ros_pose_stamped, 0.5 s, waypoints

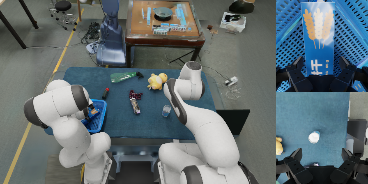R 338 -251 318, 4 0 -100, -100 -1 -4, 85. L 301 398 37, -2 0 -100, -71 -70 2, 78. Camera -186 -10 1157, 56 1 -83, 5 -100 2
right_pose: {position: {x: 0.3375, y: -0.2510, z: 0.3185}, orientation: {x: -0.711, y: 0.703, z: -0.015, w: 0.014}}
right_gripper: {position: 0.0850}
left_pose: {position: {x: 0.3007, y: 0.3979, z: 0.0370}, orientation: {x: 0.923, y: -0.384, z: -0.008, w: 0.005}}
left_gripper: {position: 0.0777}

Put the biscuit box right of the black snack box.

right_pose: {position: {x: 0.3375, y: -0.2510, z: 0.3184}, orientation: {x: -0.711, y: 0.703, z: -0.015, w: 0.014}}
left_pose: {position: {x: 0.3046, y: 0.4018, z: 0.0320}, orientation: {x: 0.924, y: -0.383, z: -0.001, w: -0.002}}
left_gripper: {position: 0.0782}
